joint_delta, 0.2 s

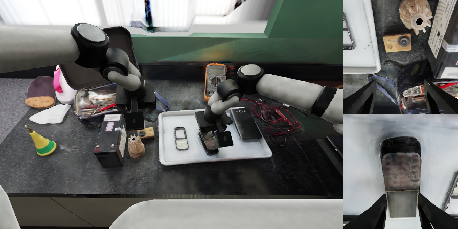R joints -46 40 -54 -102 -45 -54 -76, 435 -74 38, 1 2 -100, -19 98 1, 37. L joints -76 63 -75 -114 -37 -34 -61, 439 154 149, 21 2 -98, -11 99 0, 59. Torso joints 688. Base. Camera 66 59 523, 69 -1 -72, 0 -100 1

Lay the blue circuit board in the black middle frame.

R502500496495491490501495 L500500500500500500500501 B500500500
